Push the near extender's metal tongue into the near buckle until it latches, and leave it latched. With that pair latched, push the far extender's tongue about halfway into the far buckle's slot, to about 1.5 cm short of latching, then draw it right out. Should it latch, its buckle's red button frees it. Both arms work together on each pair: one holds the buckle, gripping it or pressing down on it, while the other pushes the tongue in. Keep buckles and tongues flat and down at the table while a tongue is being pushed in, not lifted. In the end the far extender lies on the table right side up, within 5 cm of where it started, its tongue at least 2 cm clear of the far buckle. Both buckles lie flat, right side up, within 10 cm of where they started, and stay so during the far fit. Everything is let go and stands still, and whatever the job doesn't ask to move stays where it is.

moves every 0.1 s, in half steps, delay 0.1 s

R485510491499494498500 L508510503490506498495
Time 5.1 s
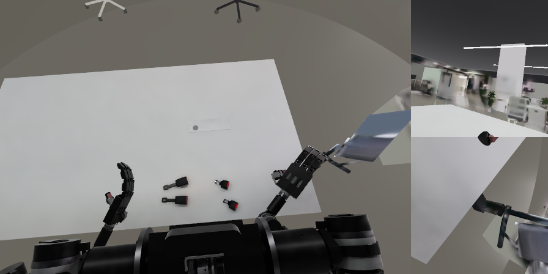C565 R607791336491534594600500509117e622785231 L368794313491564577502577436122e319756200

R469518483497488497500 L516518506481512495495
R442534467493478494493 L527530508466520493500
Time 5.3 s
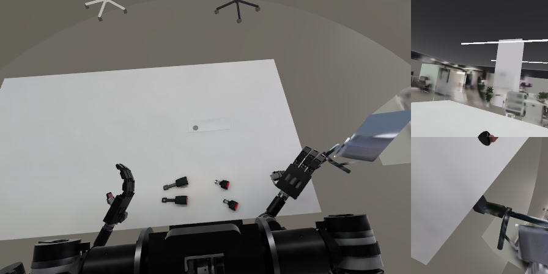C565 R605792335489534593599499512117e622785229 L370796313495568573500573432117e318754200

R421548454492470491493 L540542511453528492500e477462486
R405560443491464489495 L550544509442532493500e480466489
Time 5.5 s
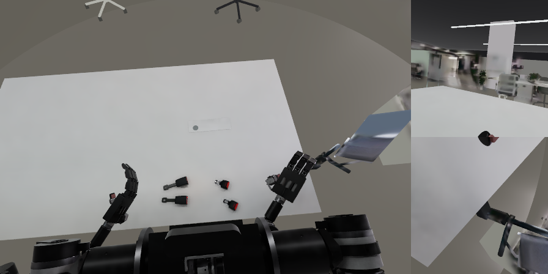C565 R598796331481537591598497522110e624784226 L374800314504579562496562421117e315750200

R396566437488460488494 L556548504436532493500
R392568434487458486495 L563538499435530491500
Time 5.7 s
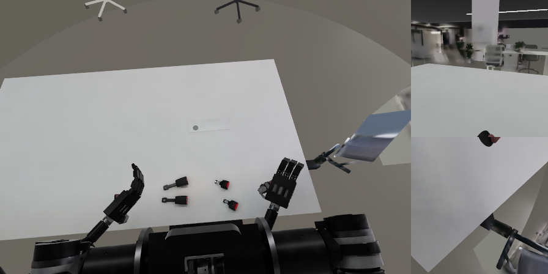C565 R587803325470541586593494536104e625783223 L380807315512591540486541410117e314748199

R390568434490458487494e493486453 L567532493433528492500
R390568434488460488495e484486448 L568528481429522492500
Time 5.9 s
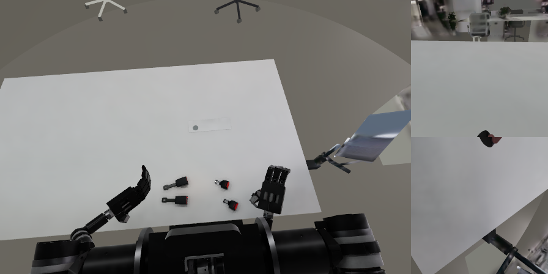C565 R575810318459546578586491551098e626782219 L388812313519597513476517404117e317752201

R391570432488460488494 L569514483431516493500
R391566436489460490496 L568504477431514491500
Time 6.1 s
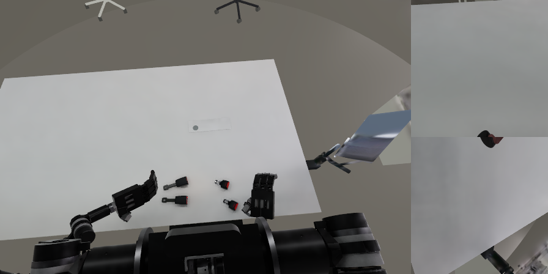C565 R563818311450552569577490563092e624781214 L395815310522596483470490405117e322760210

R394564437488460488493e481494476 L567496473432512490500
R401558443491462489500e476492469 L559494474438510492500
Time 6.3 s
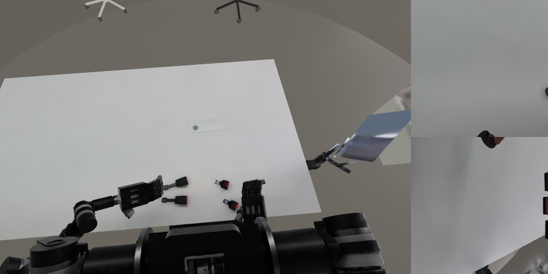C565 R551825304442557558565490575086e623780213 L402816306524586456465465413117e326766224

R416554447492468491500 L550490476444510492500
R438538464495478493494 L533494481458506494500
